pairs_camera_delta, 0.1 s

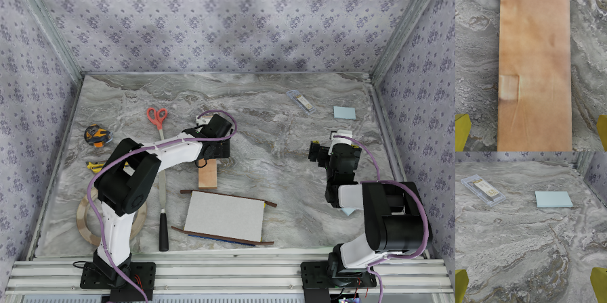R 336 -18 1029, 20 -55 81, 98 13 -16, 93. L -69 -11 1083, -4 -2 100, 100 -3 4, 93. Camera 971, 0 -49 -87

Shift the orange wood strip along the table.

R: position x=+0 y=+0 z=+0 | L: position x=+0 y=+8 z=+12 rotation rx=+0.6 ry=+0.4 rz=-0.2
